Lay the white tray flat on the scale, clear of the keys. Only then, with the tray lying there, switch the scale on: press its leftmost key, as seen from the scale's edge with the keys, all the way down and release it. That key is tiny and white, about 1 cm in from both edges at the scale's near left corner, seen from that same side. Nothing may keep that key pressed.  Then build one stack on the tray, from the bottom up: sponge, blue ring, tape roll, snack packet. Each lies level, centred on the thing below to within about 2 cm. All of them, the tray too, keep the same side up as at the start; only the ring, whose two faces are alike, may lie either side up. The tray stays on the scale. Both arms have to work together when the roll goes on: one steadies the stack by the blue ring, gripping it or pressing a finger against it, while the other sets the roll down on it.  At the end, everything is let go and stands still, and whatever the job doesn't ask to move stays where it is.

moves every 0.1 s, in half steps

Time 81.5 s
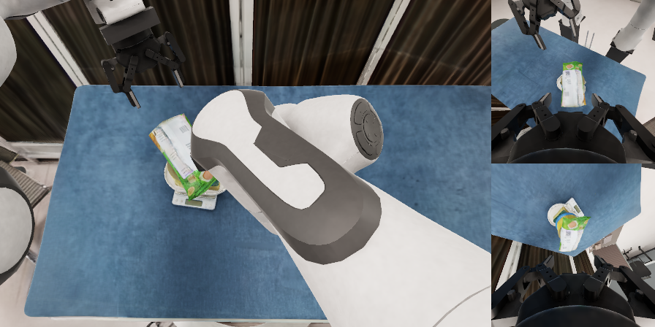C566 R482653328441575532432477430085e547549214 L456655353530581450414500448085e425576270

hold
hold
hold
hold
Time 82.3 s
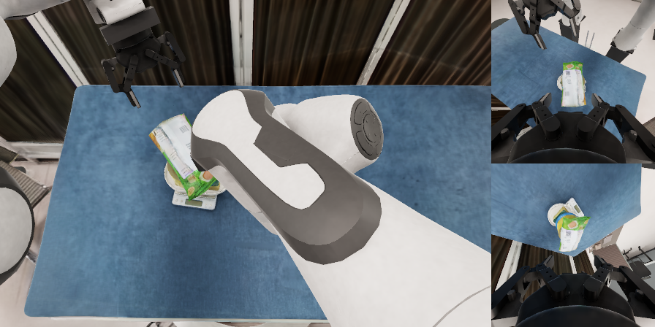C566 R482653328441575532433477430085e547549214 L456655353530582450415500448085e425576270

done
